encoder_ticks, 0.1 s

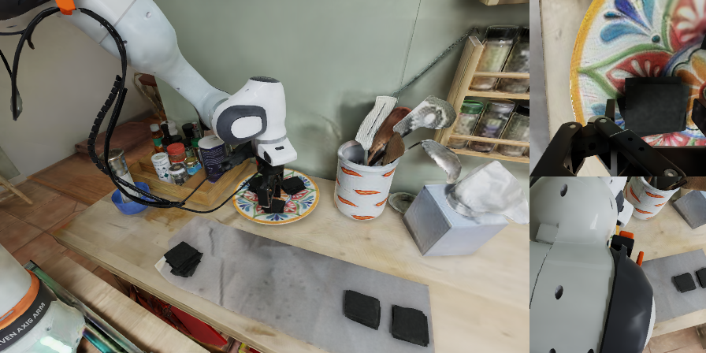R joints -4 26 -21 -120 12 142 48, 515 -247 23, -6 -2 -100, 99 15 -6, 73. Camera 34 -536 524, 68 44 -58, 49 -87 -7
2008,2345,1807,683,2181,3668,2589,73

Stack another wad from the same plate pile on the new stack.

2010,2340,1806,675,2179,3670,2591,34
